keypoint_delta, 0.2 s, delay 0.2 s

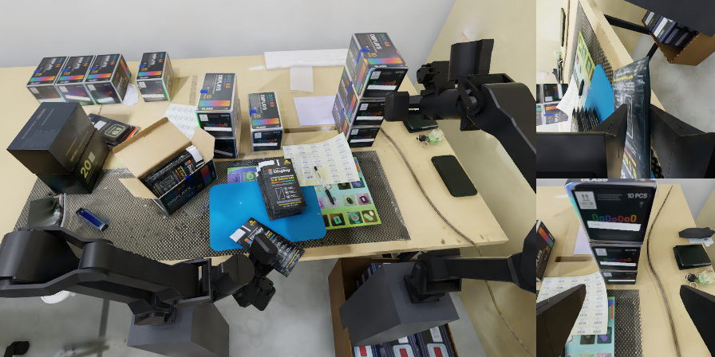R 341 450 535, -7 66 75, 100 2 8, 86. L 13 691 240, 70 55 46, -36 83 -43, 17. Camera 719, 0 81 58, 100 0 0

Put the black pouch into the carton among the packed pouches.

R500500500500500500500500500 L502489502509479513497505498
